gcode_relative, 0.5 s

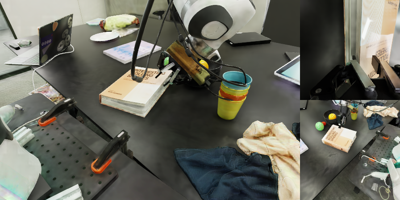R 521 28 66, -14 61 -78, -18 75 63, 39. Camera 53 -320 401, 60 53 -59, 65 -76 -2

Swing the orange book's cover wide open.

G91 G1 X-0.5 Y0.3 Z0.9 A-0.1 B-0.1 C0.0 S38.6
